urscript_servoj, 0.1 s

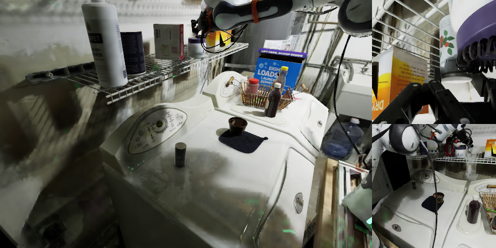R joints -19 33 13 -64 -43 133 53, 840 -225 401, 52 -48 -70, 68 73 1, 42. Camera 287 661 505, 49 -69 -53, -80 -59 3
servoj([-0.3309, 0.5760, 0.2298, -1.1244, -0.7441, 2.3130, 0.9290])
rq_move(129)

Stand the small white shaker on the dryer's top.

servoj([-0.3962, 0.4026, 0.2085, -1.3801, -0.7959, 2.5017, 0.9955])
rq_move(248)
